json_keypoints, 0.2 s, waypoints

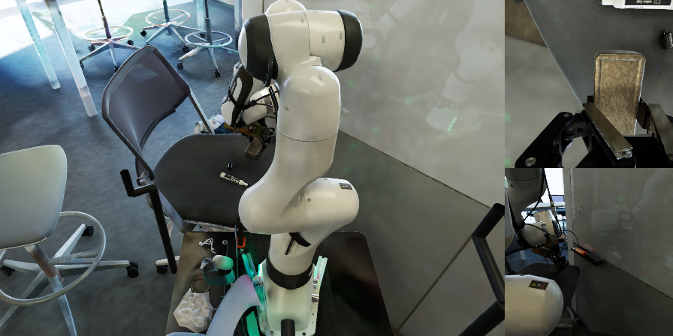R 499 94 88, 13 -14 -98, 44 89 -7, 51. Camera -474 89 895, 72 2 -69, 4 -100 1
{"arm": {"points": [483.4, 110.5, 205.6, 482.8, 62.5, 90.0, 514.4, 126.0, 85.3]}}

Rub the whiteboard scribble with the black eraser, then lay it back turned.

{"arm": {"points": [493.6, 121.8, 249.2, 517.3, 76.4, 139.6, 527.3, 105.6, 134.1]}}
